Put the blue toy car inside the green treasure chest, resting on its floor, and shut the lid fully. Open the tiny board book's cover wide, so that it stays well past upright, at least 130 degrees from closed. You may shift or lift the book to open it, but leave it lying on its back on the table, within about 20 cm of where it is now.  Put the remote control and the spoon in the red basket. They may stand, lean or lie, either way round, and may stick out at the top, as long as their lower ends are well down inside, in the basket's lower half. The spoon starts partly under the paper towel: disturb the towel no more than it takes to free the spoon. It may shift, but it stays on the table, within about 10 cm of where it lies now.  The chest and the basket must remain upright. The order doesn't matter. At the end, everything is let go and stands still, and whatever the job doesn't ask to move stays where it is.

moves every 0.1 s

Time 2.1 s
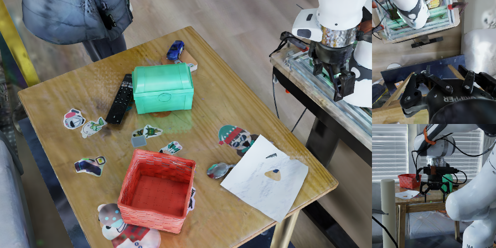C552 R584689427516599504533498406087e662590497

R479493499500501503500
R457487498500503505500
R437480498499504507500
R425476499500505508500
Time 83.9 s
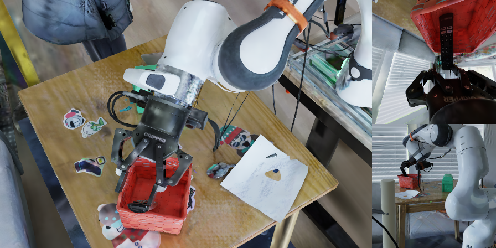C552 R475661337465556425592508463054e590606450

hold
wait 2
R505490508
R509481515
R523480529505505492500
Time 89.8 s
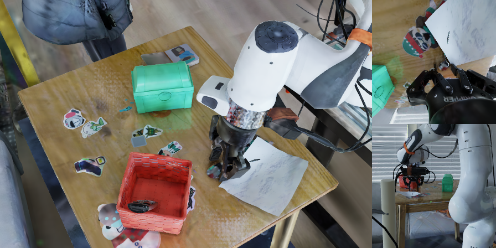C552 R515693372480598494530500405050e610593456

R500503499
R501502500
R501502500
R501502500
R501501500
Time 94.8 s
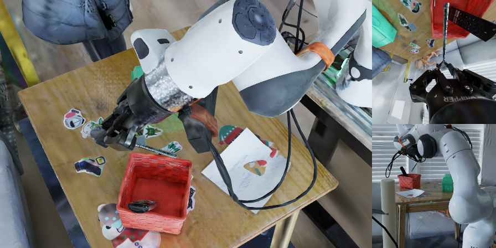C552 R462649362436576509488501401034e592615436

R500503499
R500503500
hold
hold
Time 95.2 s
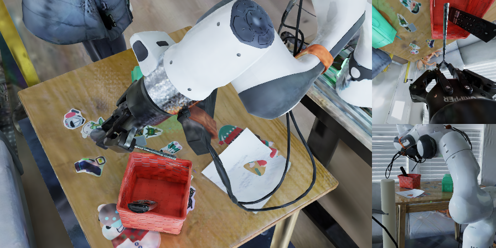C552 R461650362436577509487501401034e592615436

hold
hold
hold
hold
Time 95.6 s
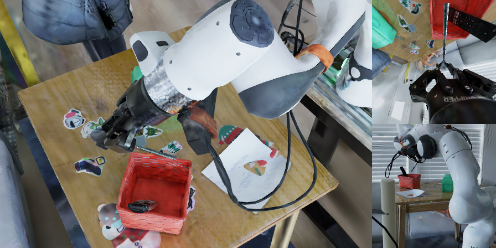C552 R461650361437577508487500401034e592615436

R507508499501499508490
R514517498502499516490
R522528499502500522490
R531538501502501523490
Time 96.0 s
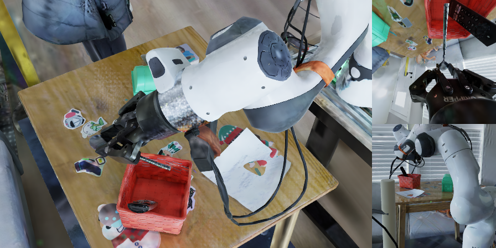C552 R462653359424565510488501401034e597612435

R530544505501500516490
R525546509500499509490
R517536511498499503490
R510524511
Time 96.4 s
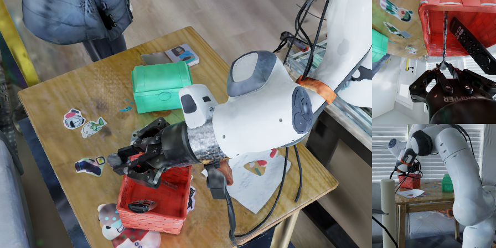C552 R467666359418556512487502401034e603610433

R508513508
R508507505
R509504503
R509502502
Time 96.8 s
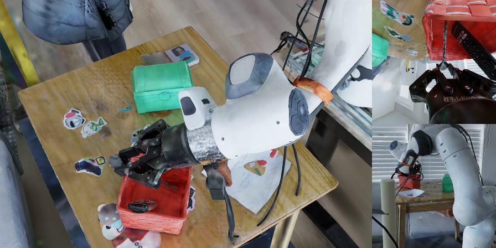C552 R467668360419557512486501401034e603609433

R508502502
R508501502
R507501502
R507501503
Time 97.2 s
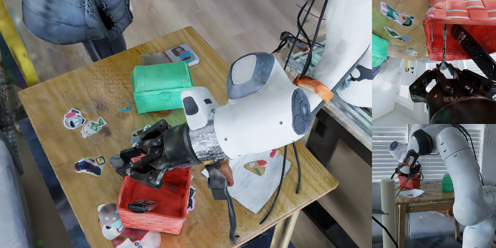C552 R467668360418556511487500401034e603609434

R506501503
R504501502
R502501500
hold
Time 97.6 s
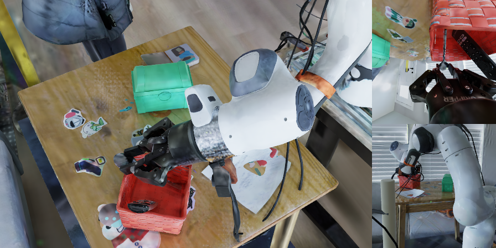C552 R469669361418556510488500401034e604607435

R499501498
R499501498
R498500499
R498500499
R498500499
R498500499
R498500499
R498500500
R497500500
R497500500501500500516
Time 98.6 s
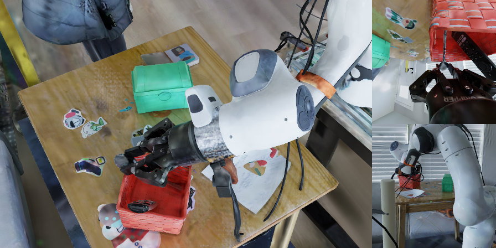C552 R469669361418556510488500401034e604607435

R498500499501500500516
R498499498501500501516
R499499498501500501510
hold
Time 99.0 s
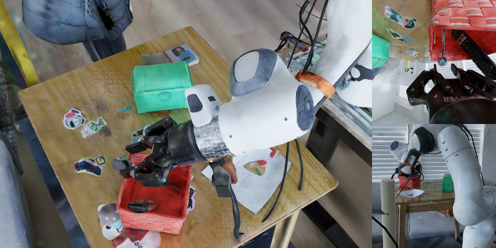C552 R469668360418556510488500401050e604607435

hold
hold
hold
hold
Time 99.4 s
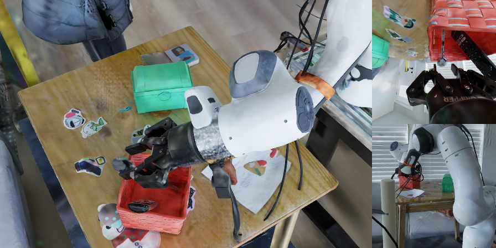C552 R469669360418556510488500401051e604607435

hold
hold
R509488501
R519478500
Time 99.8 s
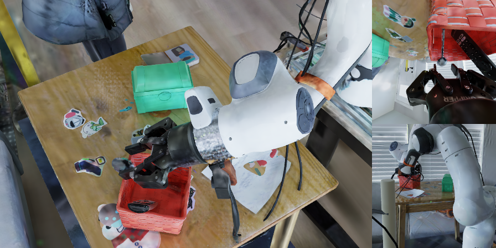C552 R469668360417555510488501401051e604607435

R533463505499500492521
R545451512498500484521
R550447526497499475534
R551447538496498469525
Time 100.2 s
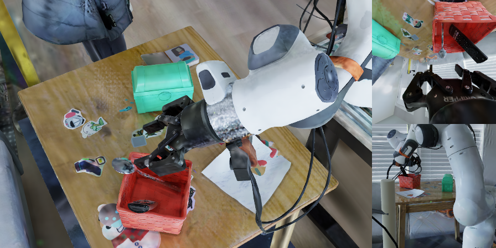C552 R478655362425565512485501401077e608601441

R538465532496497476516
R525483521497497484507
R516501509498497491500
R513513501499498494500
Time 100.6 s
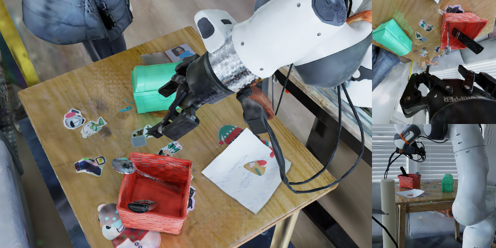C552 R483645369434575510486501401088e610596449

R511514499499498495500
R510511500499498495500
R507506501499498496500
R504501502
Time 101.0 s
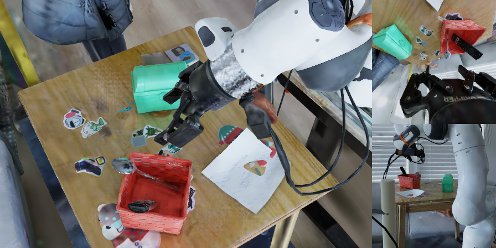C552 R485649368437577509487501401088e610596449

R503498502
R502497502
R502498501
hold
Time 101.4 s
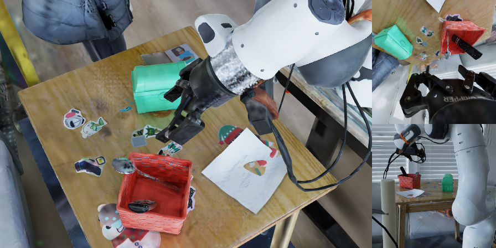C552 R486648369438578508488501401088e611595450

hold
hold
R499501499
R498500499
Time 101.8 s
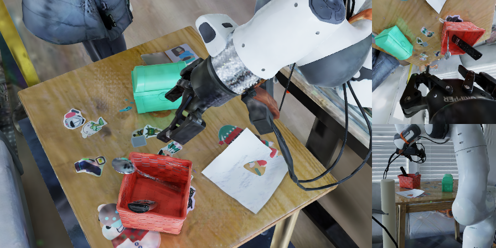C552 R486648369438578508488501401088e611595450

R498500498
R498499498
R498500499
hold
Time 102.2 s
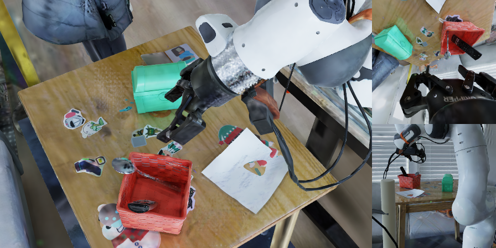C552 R486648369438578508488501401088e611595450

hold
hold
hold
hold
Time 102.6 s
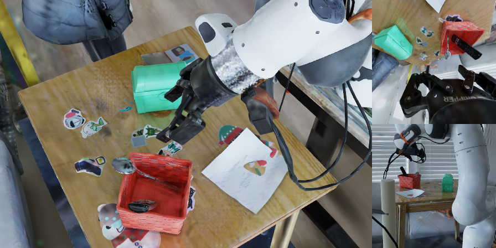C552 R486648369438578508488500401088e611595450

hold
hold
hold
hold
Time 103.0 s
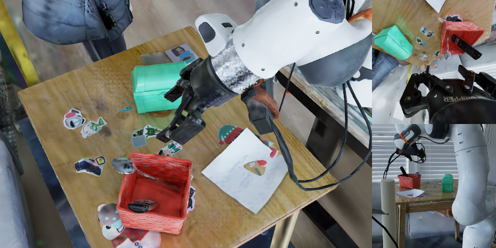C552 R486648369438578508488500401088e611595450

done
